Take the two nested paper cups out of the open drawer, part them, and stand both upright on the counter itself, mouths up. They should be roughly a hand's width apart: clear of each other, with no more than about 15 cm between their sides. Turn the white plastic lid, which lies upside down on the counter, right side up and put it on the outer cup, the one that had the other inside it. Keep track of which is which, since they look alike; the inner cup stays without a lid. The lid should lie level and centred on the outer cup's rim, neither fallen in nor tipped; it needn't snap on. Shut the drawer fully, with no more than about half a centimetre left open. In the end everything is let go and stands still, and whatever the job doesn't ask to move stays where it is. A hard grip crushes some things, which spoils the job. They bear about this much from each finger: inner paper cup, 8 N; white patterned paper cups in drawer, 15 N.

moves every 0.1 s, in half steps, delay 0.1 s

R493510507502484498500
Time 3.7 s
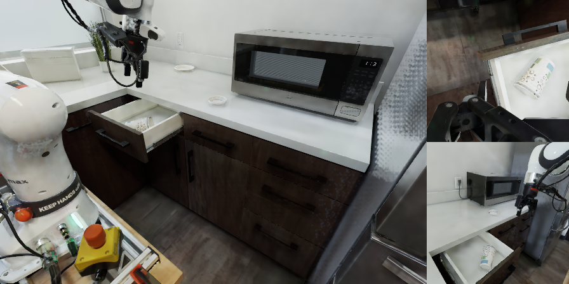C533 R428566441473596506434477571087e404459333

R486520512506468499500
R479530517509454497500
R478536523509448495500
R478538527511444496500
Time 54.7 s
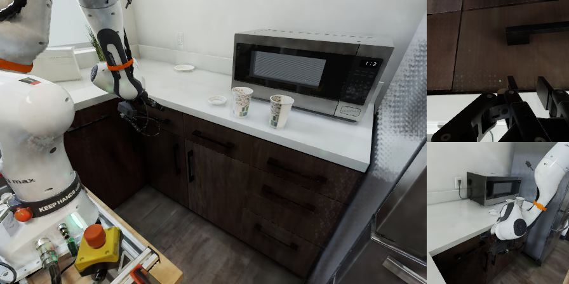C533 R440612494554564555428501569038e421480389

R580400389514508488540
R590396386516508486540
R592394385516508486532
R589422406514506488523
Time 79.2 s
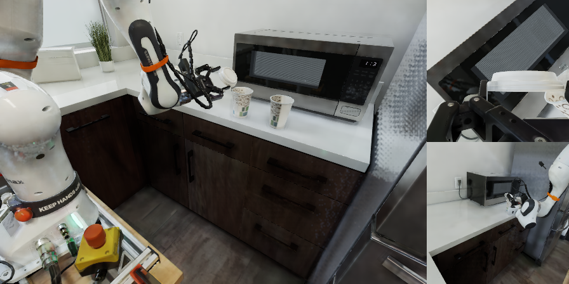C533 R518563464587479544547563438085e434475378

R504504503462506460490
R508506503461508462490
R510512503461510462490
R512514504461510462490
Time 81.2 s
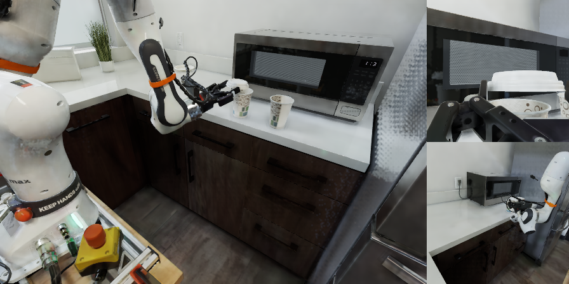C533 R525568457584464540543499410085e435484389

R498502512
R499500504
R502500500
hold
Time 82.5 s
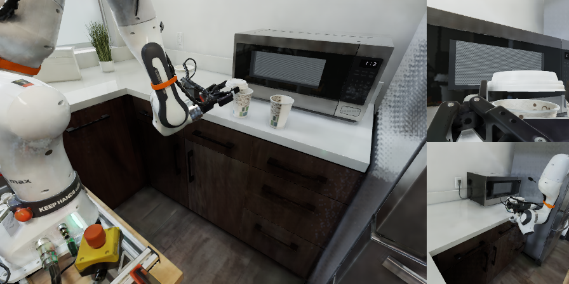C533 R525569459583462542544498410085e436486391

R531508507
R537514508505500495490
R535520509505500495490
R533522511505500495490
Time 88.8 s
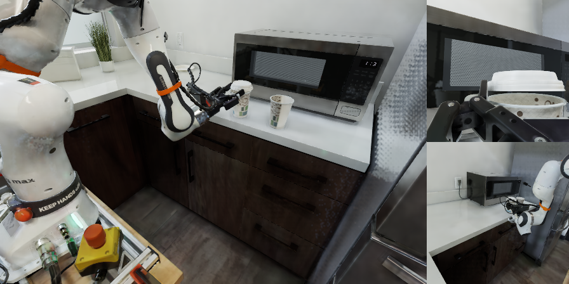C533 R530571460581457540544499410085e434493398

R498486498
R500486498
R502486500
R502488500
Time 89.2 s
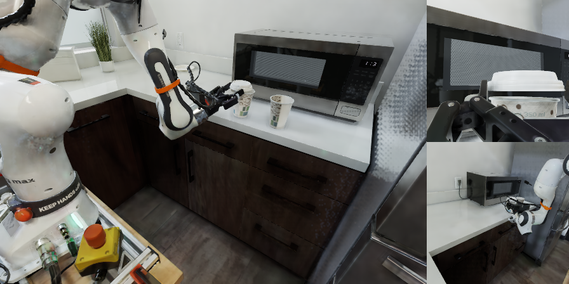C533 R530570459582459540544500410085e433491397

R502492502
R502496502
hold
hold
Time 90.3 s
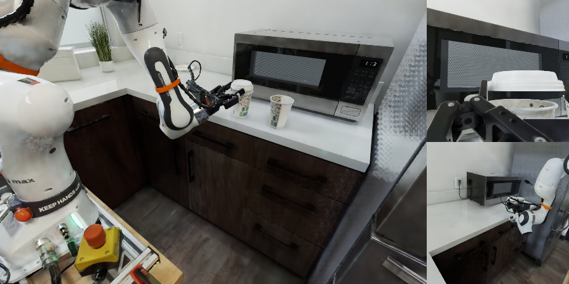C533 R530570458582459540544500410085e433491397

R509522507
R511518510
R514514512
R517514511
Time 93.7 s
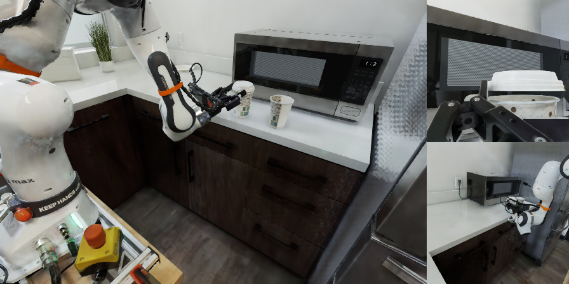C533 R532572459581457540544500410085e435494399

R476502486
R481496489
R487494492
R487498492
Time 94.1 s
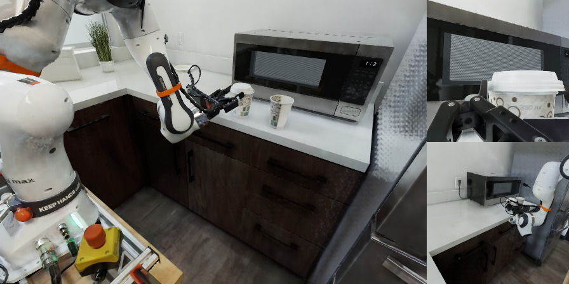C533 R530574459581458541545499411084e434494399

R487498492
R487498492
R487498492
R487496492
R489496492
R489496494
R493496495
R494496497
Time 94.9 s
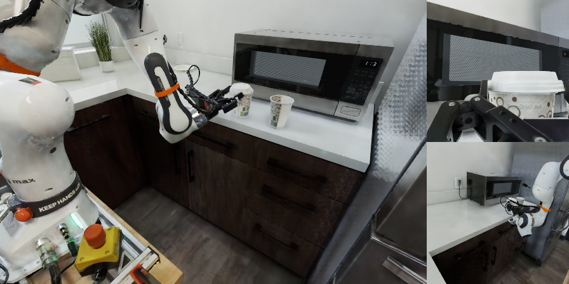C533 R529574458581458540544499410084e433494399

R498496498
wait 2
R500496500
R500496500
R500496500
R500496500
R500496500
R500496500
hold
R502496500
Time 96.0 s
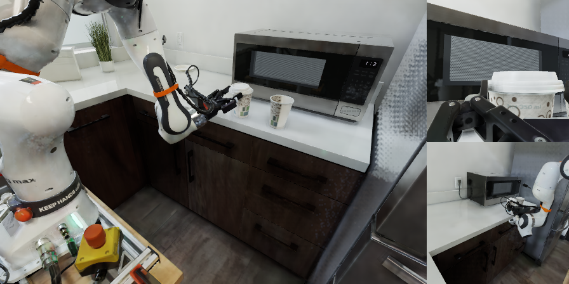C533 R528574457581458540544500410084e433494400

R502496502
R502496502
R502494502
R502496502
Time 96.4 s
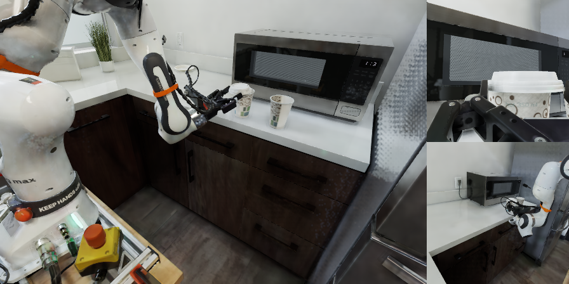C533 R528574457581458540544500410084e433494399

R502498502
hold
hold
hold
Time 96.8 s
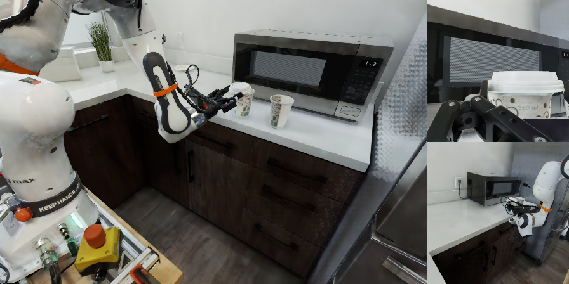C533 R528573457581458540544500410084e432493399

R506502503
R509502505499500504490
R513502508
R515502508497500506490
R519500511497500506490
R521500511497500506490
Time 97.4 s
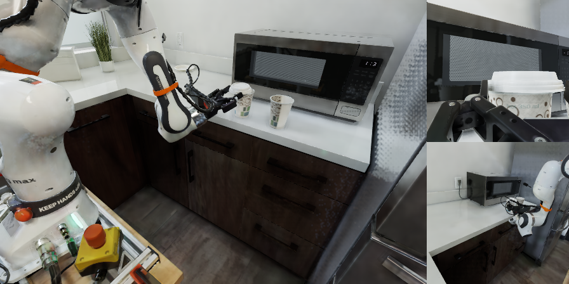C533 R529574458583460540544501410084e432493399

R520498513
R520498513
R520500515
R520502515
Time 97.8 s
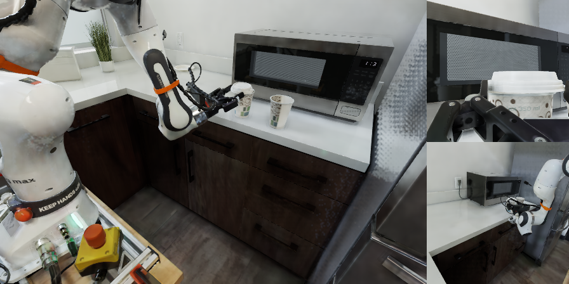C533 R531574458584461539543502410084e433492398

R520502515
R518504515
R516506515
R514508514
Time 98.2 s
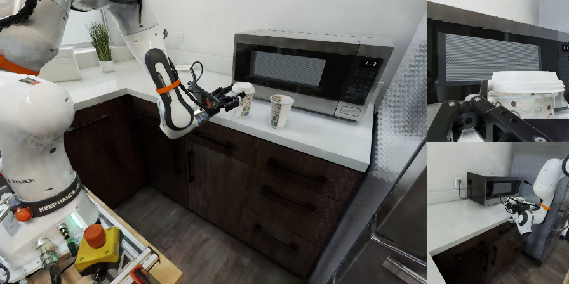C533 R532573459584462539543503410084e433492398

R514510512494498499490
R512510512494498499490
R512508512494498497490
R510506512494498497490
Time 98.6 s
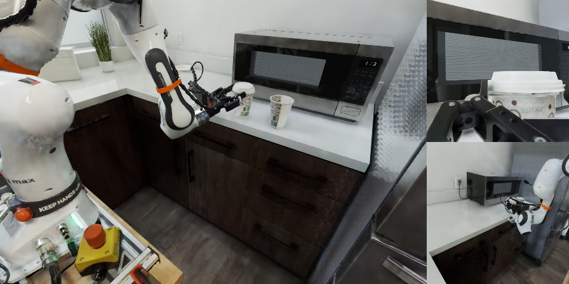C533 R532574459584462539543503410084e434492398

R510506512494498497490
R511506510
R507508507
R503508505
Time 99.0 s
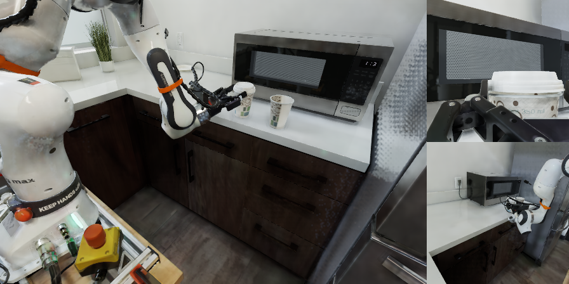C533 R533574460583462541544501410084e434492398

R502506502
R500506500
R498504500
R498504500
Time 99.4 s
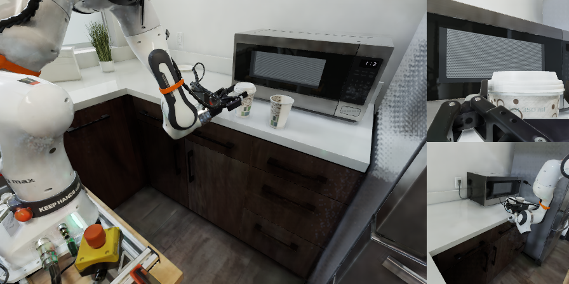C533 R534574460583462541544500410084e434493398

hold
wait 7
R498502500502500500514
hold
hold
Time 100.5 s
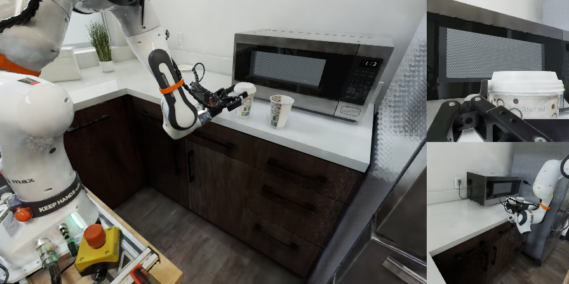C533 R534575460583462541544500410087e434493398

hold
R500488502
R500482502
R500482500
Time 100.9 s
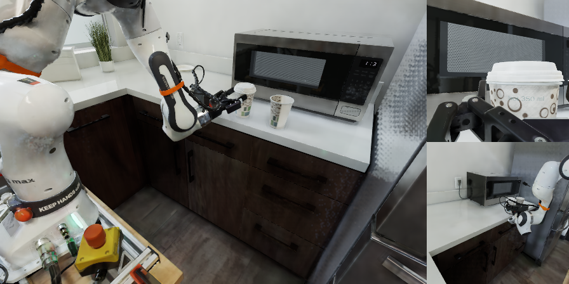C533 R534576461583463541544500410087e434494399

R499486496
R499488494
R497490493
R480492485
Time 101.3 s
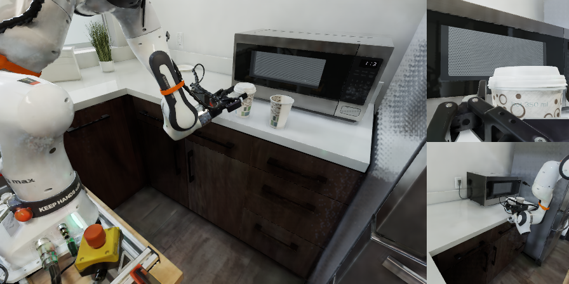C533 R534575461583462541545501411087e434494399

R463496476
R439494462
R422490456
R422488454
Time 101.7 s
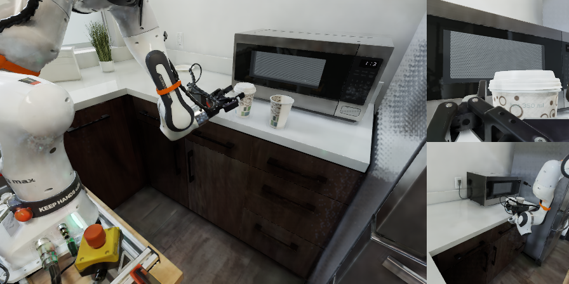C533 R528574459583461541545501410087e432492398

R430484457
R441484461
R451484464
R460486468
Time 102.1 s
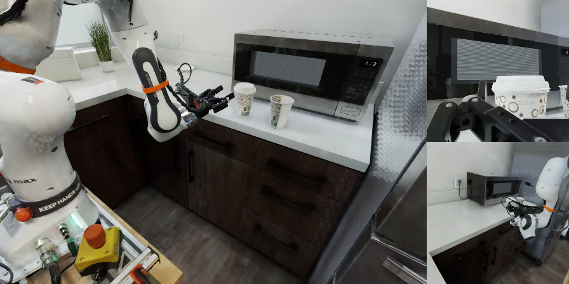C533 R519573454583461541545501411087e429488396

R466488473
R471490475
R475492478
R477494480
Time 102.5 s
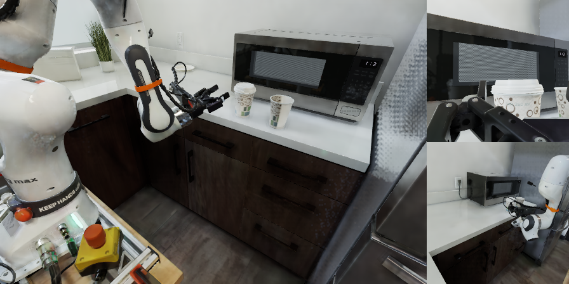C533 R515572452583462541545501411087e427486394

R478494483
R478494483
R484494485
R490496488
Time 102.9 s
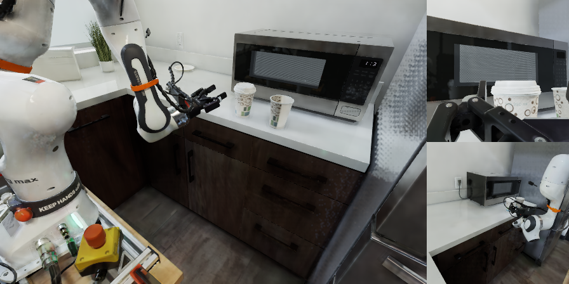C533 R512571451583462541545501411087e426485394

R493496491
R495496491
R495498491
R495498491
R497498493
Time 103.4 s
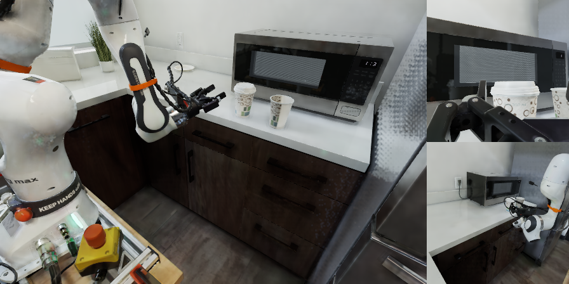C533 R512571450583462541544501410087e426484393

R497498495
hold
hold
hold
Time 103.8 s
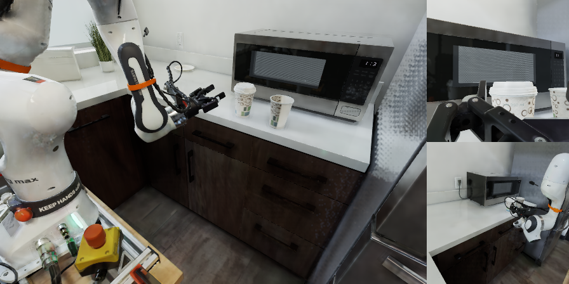C533 R511570449583462540544501410087e425484393

hold
hold
hold
hold
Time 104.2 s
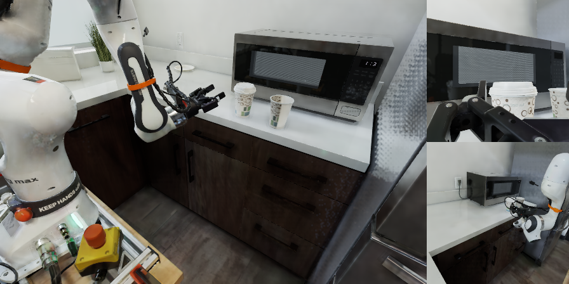C533 R511570449583462540544501410087e425484393

hold
hold
hold
hold
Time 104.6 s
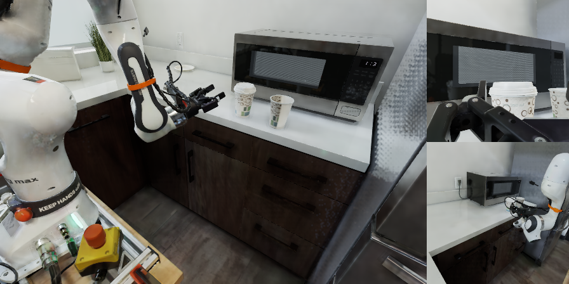C533 R511570449583462540544501410087e425484393

hold
hold
hold
hold
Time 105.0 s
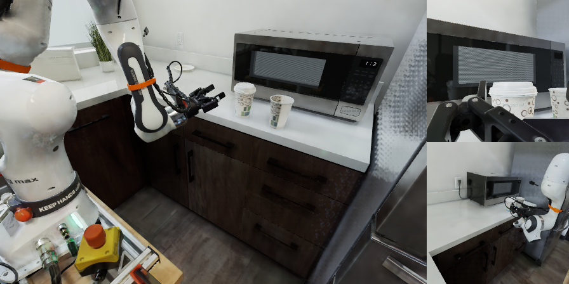C533 R511570449583462540544501410087e425484393

done
